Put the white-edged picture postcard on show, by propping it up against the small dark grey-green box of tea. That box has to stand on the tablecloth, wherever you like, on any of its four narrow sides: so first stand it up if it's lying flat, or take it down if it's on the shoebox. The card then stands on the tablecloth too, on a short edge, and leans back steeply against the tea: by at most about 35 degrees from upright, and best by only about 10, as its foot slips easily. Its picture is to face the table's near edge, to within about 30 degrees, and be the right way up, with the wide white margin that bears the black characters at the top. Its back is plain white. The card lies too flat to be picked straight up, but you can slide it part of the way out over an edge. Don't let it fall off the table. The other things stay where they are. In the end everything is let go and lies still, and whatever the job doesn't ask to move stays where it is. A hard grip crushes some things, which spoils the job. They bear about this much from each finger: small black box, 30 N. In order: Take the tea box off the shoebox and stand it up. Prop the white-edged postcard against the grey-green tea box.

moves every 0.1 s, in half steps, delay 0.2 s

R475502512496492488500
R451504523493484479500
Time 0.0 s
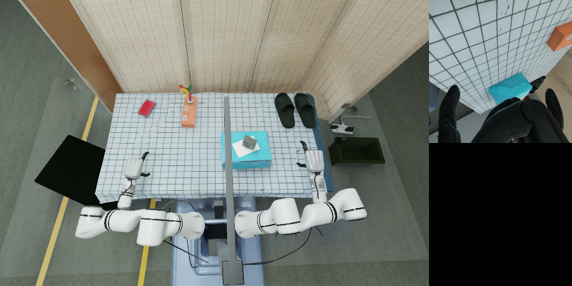C567 R608756344448564556501435576105e622698272 L409779337568564535499453588102e385706263

R424506535489476469500
R413508539486472462500
R401506541488468459500
R399508541488466457500
R397508540489466455500
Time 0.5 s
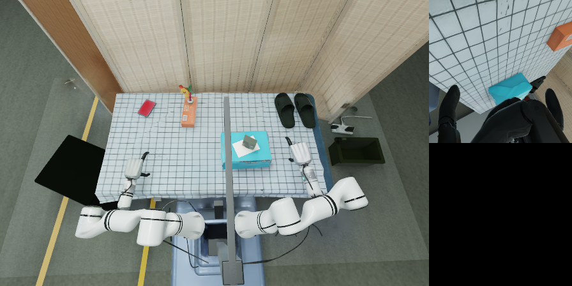C567 R593758351459580543472444578105e620690281 L409779337568564535499453588102e385706263

R401506539491466453500
R400506535491464453500
R400506535491464453500
R407506530494466456500
R411506525494466458500
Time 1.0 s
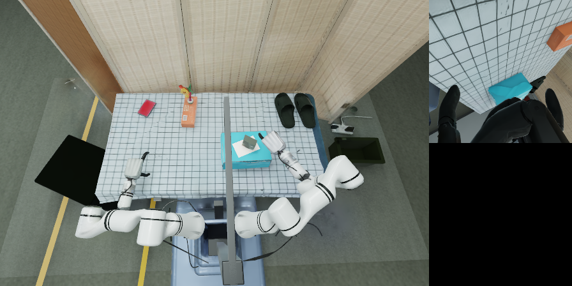C567 R567759361487595527430471566105e610676296 L409779337568564535499453588102e385706263

R430506518495472464500
R444504514496476470500
R475506506498488484500
R492502503
hold
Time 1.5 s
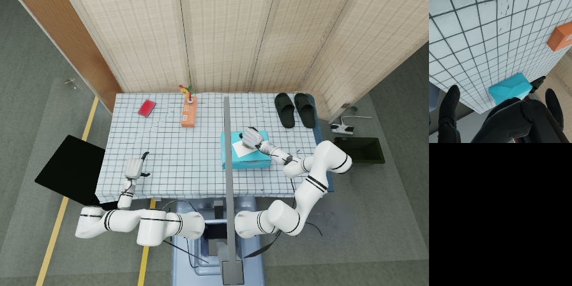C567 R549760367510597523411499546105e598666306 L409779337568564535499453588102e385706263

hold
hold
R502512500
R502522500
R502532498
R500536500
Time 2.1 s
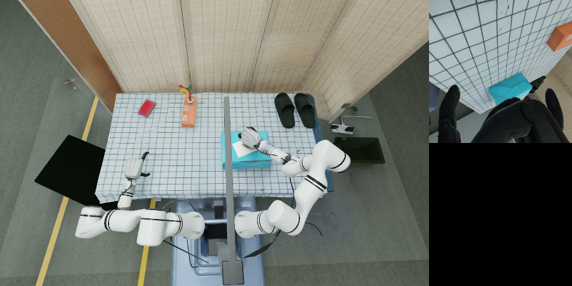C567 R548762367511597523411500545105e597667307 L409779337568564535499453588102e385706263

R500538498
R500538500
R502534500
R502528498
R500514498500500500460
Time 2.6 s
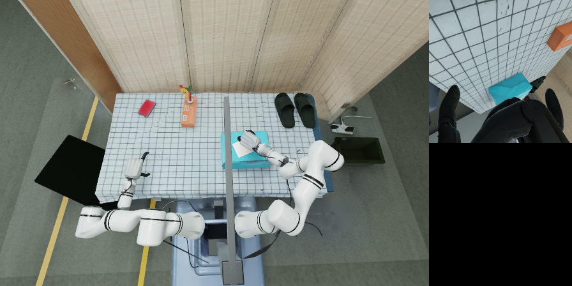C567 R548771367512597523411500545105e597675310 L409779337568564535499453588102e385706263

R500504500500500500460
R500500502500500500460
R500500502500500500460
R500500500500500500460
R498500500500500500460
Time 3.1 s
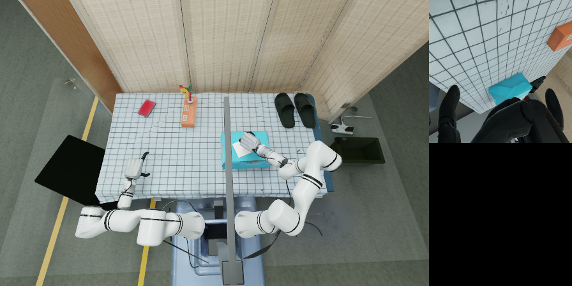C567 R549774367512597523411500546068e597678311 L409779337568564535499453588102e385706263

R498486500
R500470500
R500460502
R500460502
R498476500
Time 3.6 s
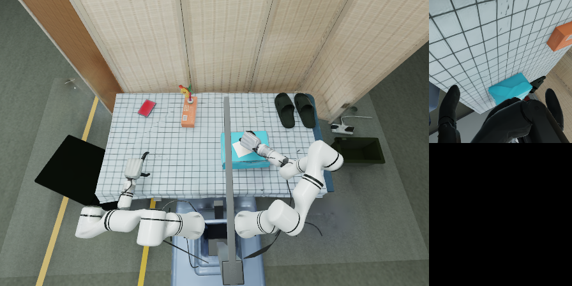C567 R549770367512597523411500546068e597675310 L409779337568564535499453588102e385706263

R500492500
hold
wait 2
R473496498502494502490
R447490498504486501490
R414488495505478505490
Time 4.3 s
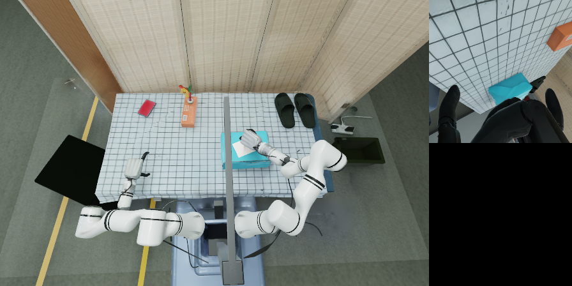C567 R548766367512597523411500545068e596671309 L409779337568564535499453588102e385706263

R398488493507474505490
R385494491507472505490
R381496489505472505490
R381502487503474506490
R383508485503476506490
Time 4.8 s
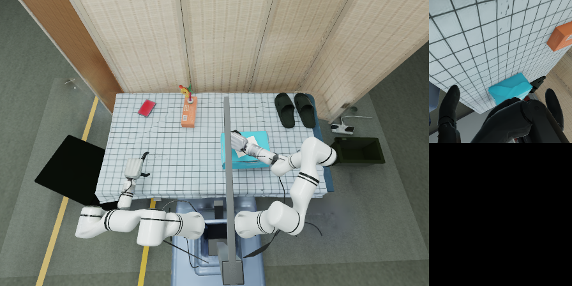C567 R525764365503596529404495526068e590675314 L409779337568564535499453588102e385706263

R390526484501480504490
R398540483498482500490
R410562479495486497490
R416576478495488495490
R428590476495490493490
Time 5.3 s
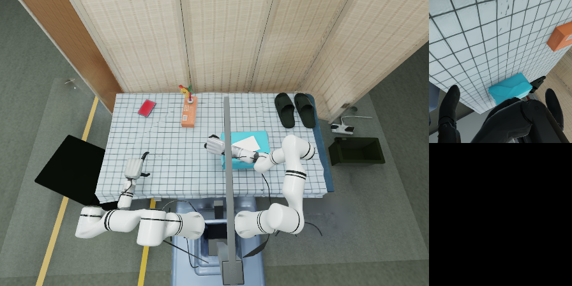C567 R497770362495595530401492508068e576684322 L409779337568564535499453588102e385706263

R432590480495492493490
R447582482495494493490
R459574484497496494490
R476556491
R489546492
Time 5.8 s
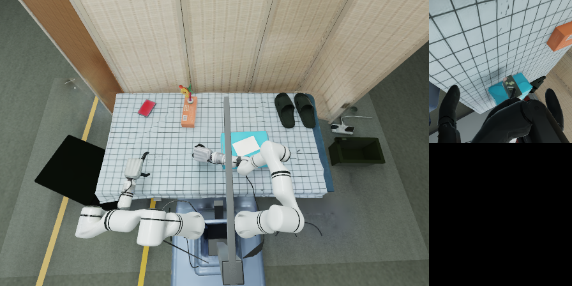C567 R481792357499596526400498501068e561700324 L409779337568564535499453588102e385706263

R496522499
R500508498
hold
hold
R500502502
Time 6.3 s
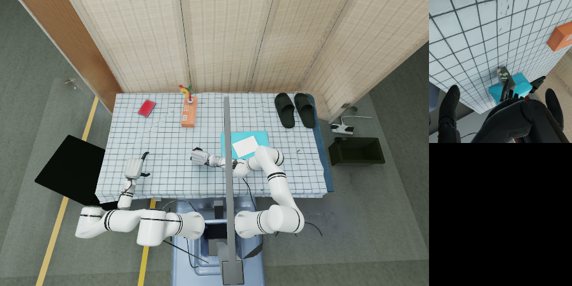C567 R479799356500597526400500500068e557707322 L409779337568564535499453588102e385706263

R500506502
R500510502
R500510500
R500510500
R500510500
R502510500
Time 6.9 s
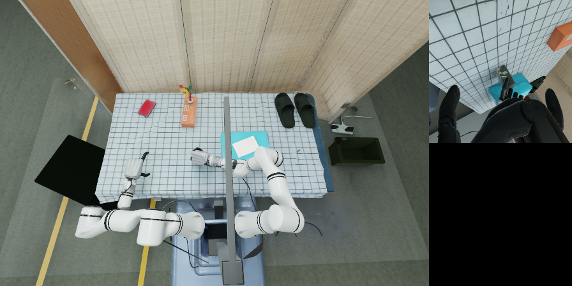C567 R478801356499597526400499500068e557709322 L409779337568564535499453588102e385706263

R500500500
R500500500500500500490
hold
hold
hold
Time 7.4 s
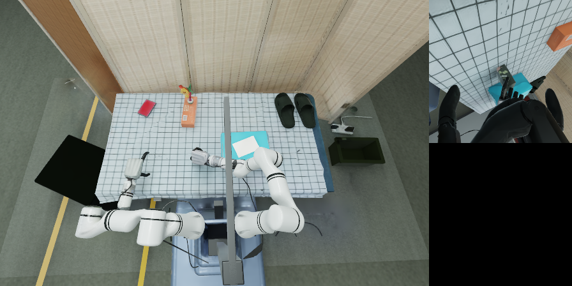C567 R478801357499596526400499501068e556710322 L409779337568564535499453588102e385706263

hold
R500502500500500500540
R500502500500500500540
R500500500500500500529
R502500500500500500507
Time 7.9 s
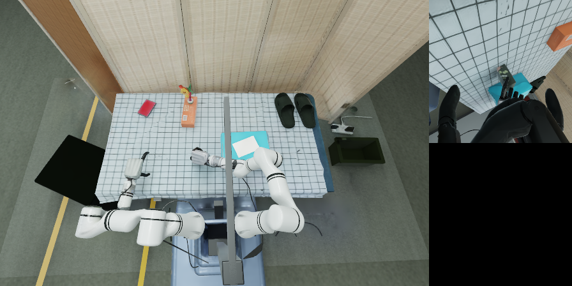C567 R478801357499596527400498501079e556710321 L409779337568564535499453588102e385706263

hold
hold
hold
R499476496
R499454494
R504436497506498499500
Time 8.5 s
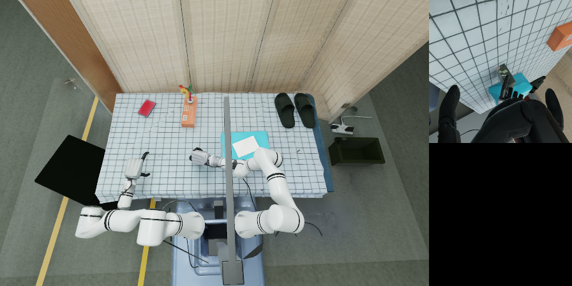C567 R478801356499596527400499500094e557709322 L409779337568564535499453588102e385706263

R512430498512494496500
R529436502523484491500
R542444510534476487500
R558460512546468481500
R563464513551462478500
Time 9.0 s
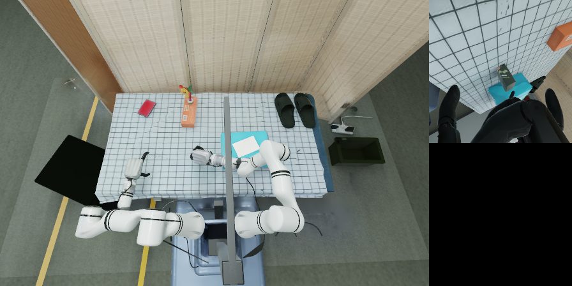C567 R482785355501592539400504492094e561696324 L409779337568564535499453588102e385706263

R569470514553462476500
R565468515553462478500
R567470514551462476500
R565470515553460476500
R565470517553460476500
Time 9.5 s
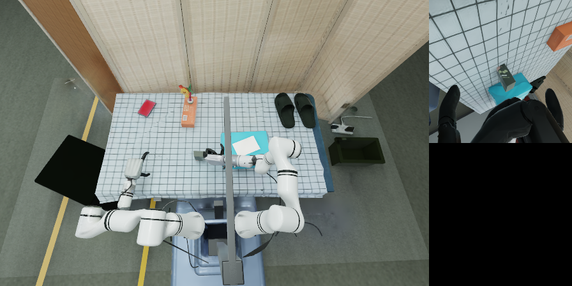C567 R498777359497564576411534468094e568687324 L409779337568564535499453588102e385706263

R565474517551460474500
R565474519550460472500
R563476519550460470500
R563480517548460469500
R563482519546460467500
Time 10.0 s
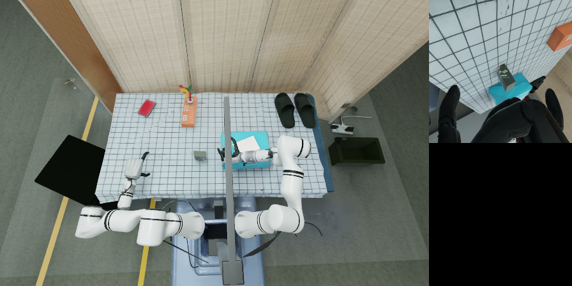C567 R515769363475526593437569464094e574680322 L409779337568564535499453588102e385706263

R564486521543458465500
R564490521543458463500
R561494517541458462500
R563498519539460460500
R553508516529468465500
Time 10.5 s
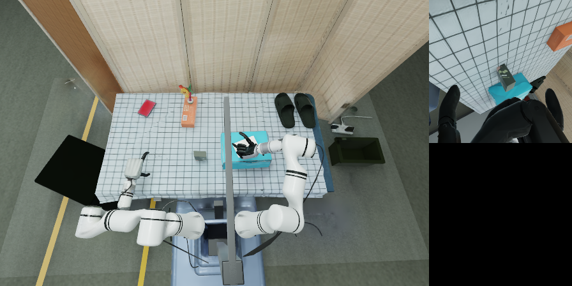C567 R531766368444501583474595482094e576675320 L409779337568564535499453588102e385706263

R543518514522474472500
R521524507514484484500
R513526504507494491500
R504518499
R501506504
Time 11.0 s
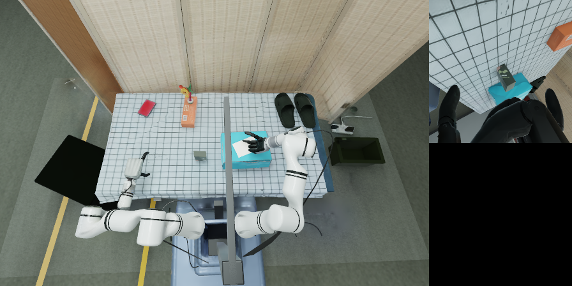C567 R541769371427500568499600500094e576675320 L409779337568564535499453588102e385706263

hold
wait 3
R498504500
R500508500
R500510500
R500508502
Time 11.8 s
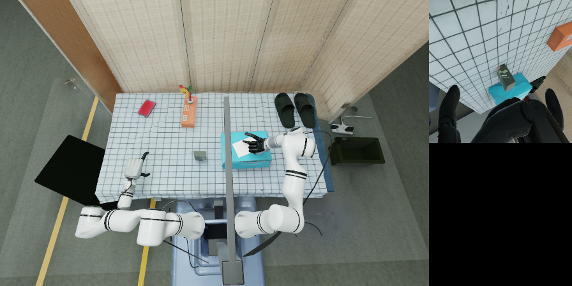C567 R541771371426500568500600500094e576676321 L409779337568564535499453588102e385706263

R500508502
R500510502
R500510500
R500510500
R500500500
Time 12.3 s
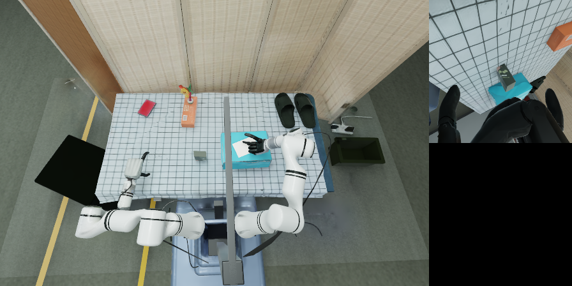C567 R541773371426500568500600500094e576678321 L409779337568564535499453588102e385706263

R500500500
R502500500
hold
R501500494
R501502490
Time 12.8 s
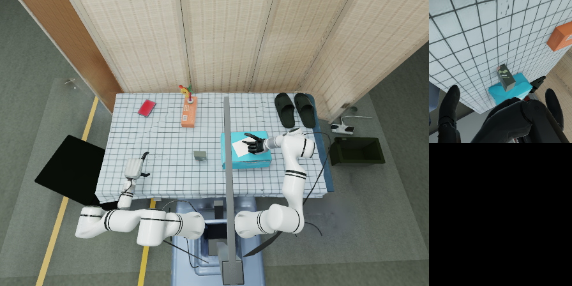C567 R541773372426500568500600500094e576678321 L409779337568564535499453588102e385706263

R499502480
R498502474
R499502464
R498502460
R498502458
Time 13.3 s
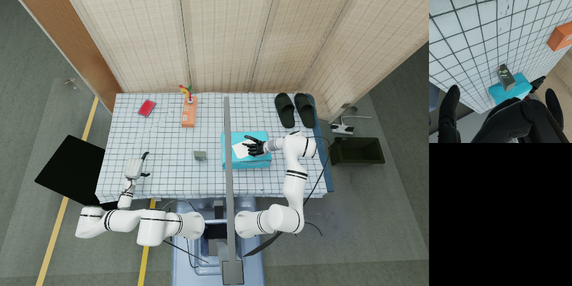C567 R541773367426500567500600501094e577676320 L409779337568564535499453588102e385706263

R499500464
R500504476
R501508482
R501506480
R501506478
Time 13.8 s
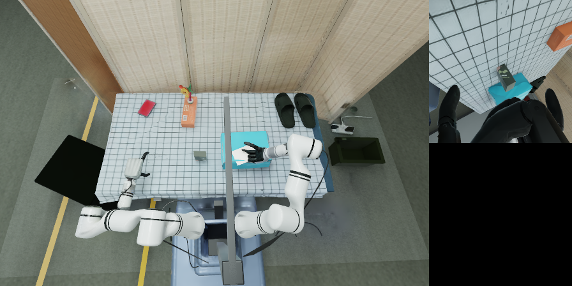C567 R540773359426499567500600501095e579672318 L409779337568564535499453588102e385706263

R501504480
R504504485
R504504487
R502502486
R501502482
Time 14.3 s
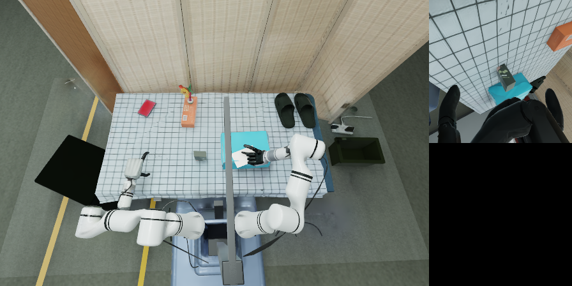C567 R539773355426499568500600501095e581670317 L409779337568564535499453588102e385706263

R502502486
R503502493
R502502498
R502504500
R502504500
